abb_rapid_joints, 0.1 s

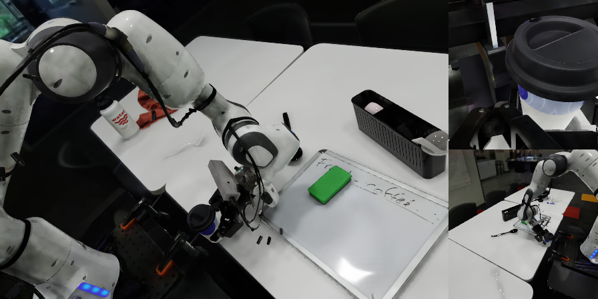R joints -15 56 -4 -108 7 100 -1, 286 -70 36, -82 36 -45, 40 92 0, 68. Camera 211 -624 681, 30 72 -63, 66 -63 -41
MoveAbsJ [-14.8,56.2,-3.7,-108.2,7.3,100.4,-1.2], vmax, fine, tool0;
g_MoveTo 67.6;

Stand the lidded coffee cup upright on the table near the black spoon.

MoveAbsJ [-14.7,55.6,-3.8,-108.6,7.2,100.2,-1.2], vmax, fine, tool0;
g_MoveTo 63.7;
